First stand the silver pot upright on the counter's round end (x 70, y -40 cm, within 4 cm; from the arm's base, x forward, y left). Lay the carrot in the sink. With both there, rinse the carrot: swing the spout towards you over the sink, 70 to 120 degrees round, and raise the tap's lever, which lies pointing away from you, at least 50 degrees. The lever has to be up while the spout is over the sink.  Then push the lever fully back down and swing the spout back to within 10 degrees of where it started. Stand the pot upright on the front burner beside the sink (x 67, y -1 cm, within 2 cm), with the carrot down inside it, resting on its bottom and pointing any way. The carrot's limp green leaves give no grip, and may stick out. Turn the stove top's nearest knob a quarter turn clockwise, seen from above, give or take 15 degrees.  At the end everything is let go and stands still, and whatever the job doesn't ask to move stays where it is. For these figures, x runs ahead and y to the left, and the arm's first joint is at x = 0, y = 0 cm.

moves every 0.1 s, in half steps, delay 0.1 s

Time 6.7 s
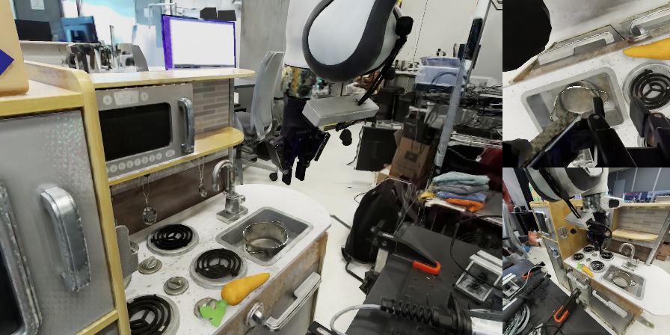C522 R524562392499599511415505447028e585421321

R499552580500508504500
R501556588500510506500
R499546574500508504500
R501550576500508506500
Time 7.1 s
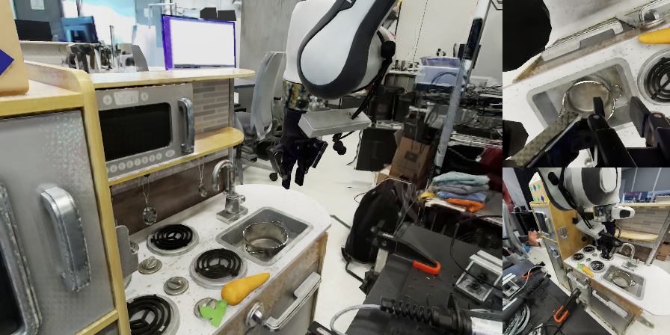C522 R525569401498599511413504452028e582427329

R499552578500508506500
R501558586498510506500
R499546570498506504500
R501552574498506506500
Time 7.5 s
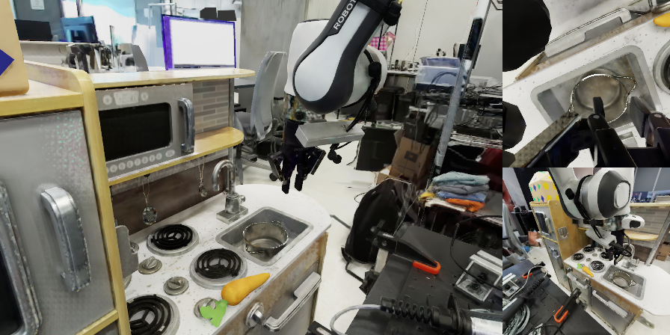C522 R526576410497599511410502456028e580433336

R499556576500508506500
R499562580500510506500
R501572584498512506500
R501578586498512508500
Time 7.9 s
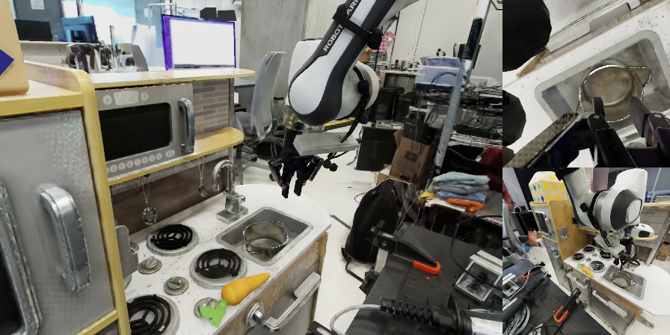C522 R528584418496599510408501461028e580441342

R501578582498512508500
R499582578498512508500
R497582572498512508500
R493578564498510508500
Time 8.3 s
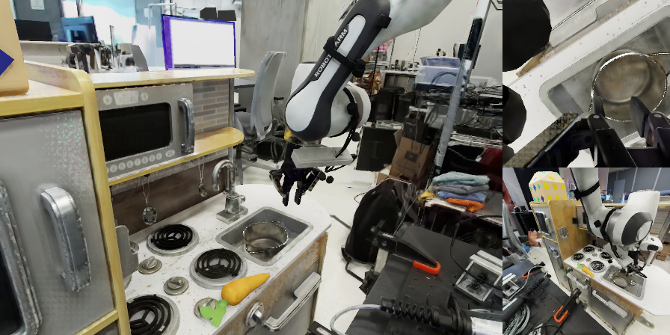C522 R530595427495599509405498468028e579452349

R490560550500508506500
R488552540500506506500
R486544532500506506500
R488538528500506506500
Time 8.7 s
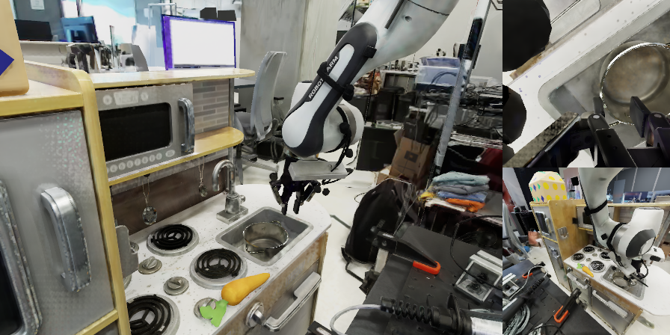C522 R530604432494599509404497472028e578461354

R490534526500506506500
R492528524500506506500
R494524522500506506500
R494522520500506506500
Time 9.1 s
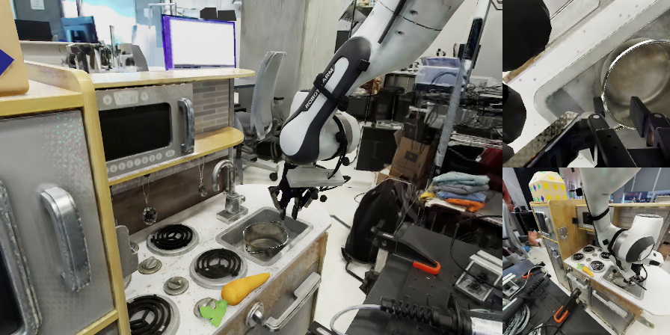C522 R530609434493599508404496474028e578466355

R492522520500504506500
R492522518500504506500
R490516518500504506500
R490512516500504506500
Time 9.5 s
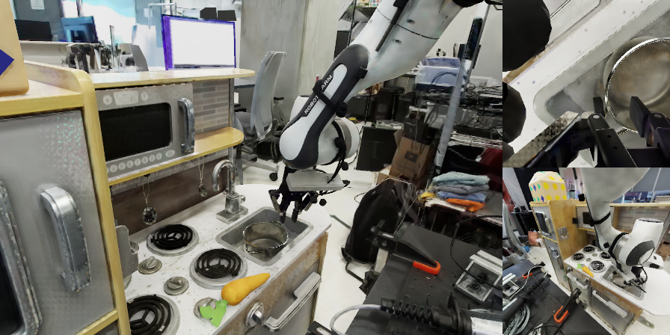C522 R530612435493599508403495475028e578469356

R490506516
R492502514
R492500512
R494500512
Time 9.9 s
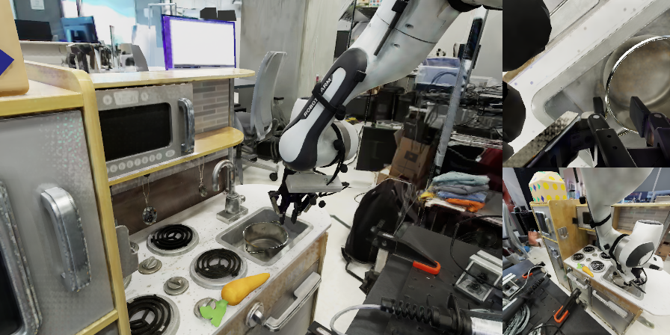C522 R530613435492599508403494476028e578470357

R494500510
R496502508
R498502504
hold
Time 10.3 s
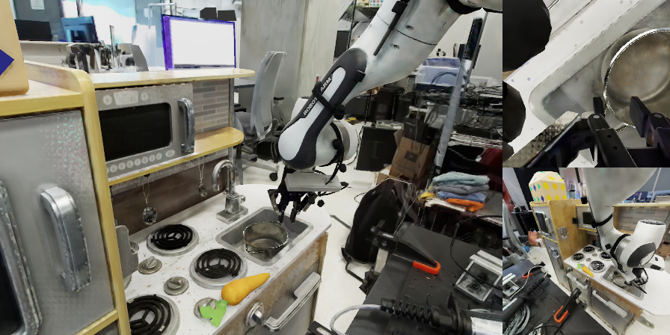C522 R529613437491599508403493477028e579471357

hold
hold
hold
hold
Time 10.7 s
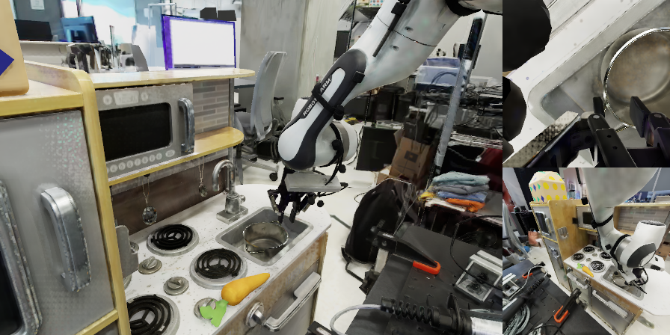C522 R529613437490599508403493477028e579472357

R502522500500492498500
R502538500500486498500
R502544502500486500500
R502548504500490500500
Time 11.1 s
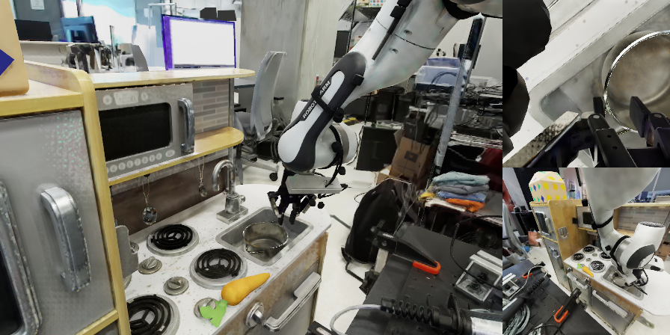C522 R529615436490599508404493473028e579473358

R500544506
R500538508
R498526506
R498522506
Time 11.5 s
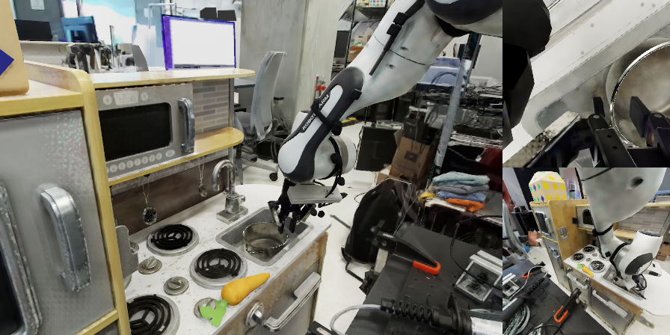C522 R529622436490599507405492471028e579478359

R498518506
R498518506
R498520506
R500522504
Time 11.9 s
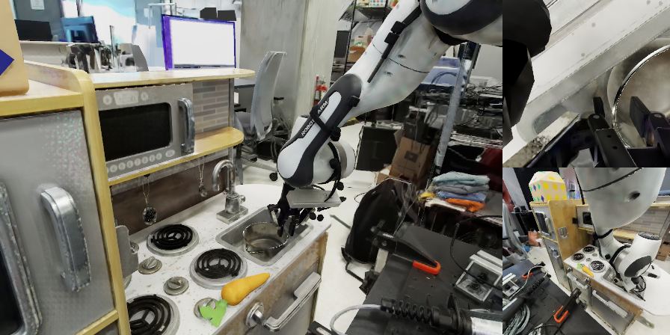C522 R529624436490599507405492470028e579481359

R500518504
R500512504
R500506504
R500502504
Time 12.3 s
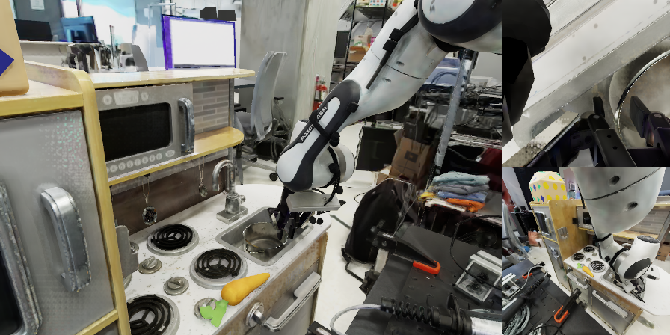C522 R529627436489599507405492471028e579483359

hold
hold
hold
hold
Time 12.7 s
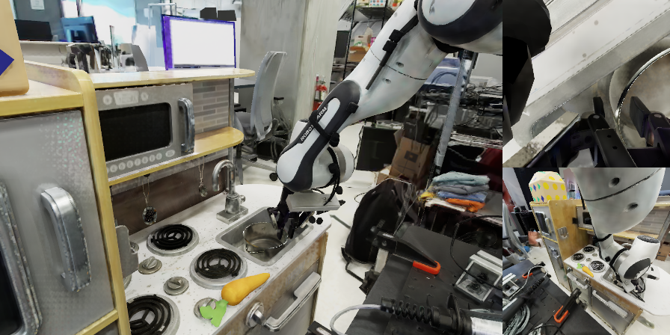C522 R529627437490599507405492470028e579484359

hold
hold
hold
hold
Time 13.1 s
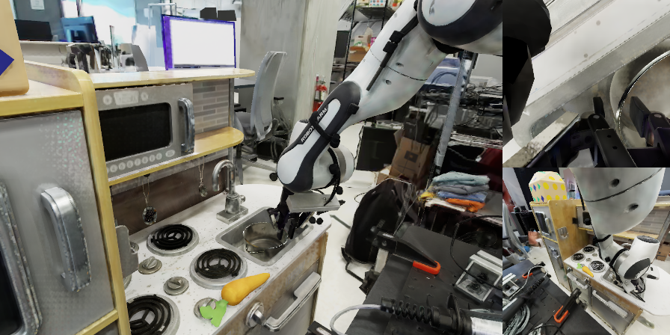C522 R529627437490599507405493469028e579484359

R500500500500502500472
R500500500500502500472
R500500500500502500475
R500500500500502500484
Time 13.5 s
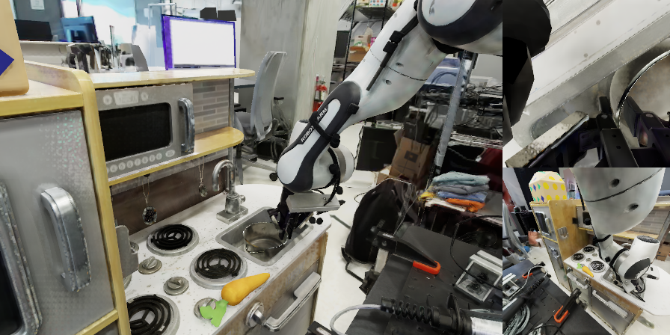C522 R529627437490599507405493469012e579484359

R500500500500502500492
R500500500500502500494
R500500500500500500494
R500500500500500500494
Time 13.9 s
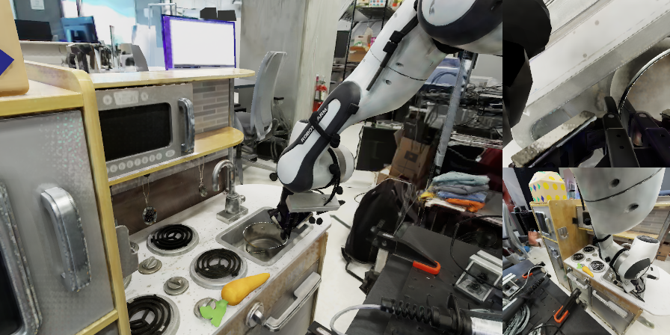C522 R529627437490599507405493470006e579484359

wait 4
R500474500
R500450500
R502408492500512498494
R506372482498526498494
R514348472496538496494
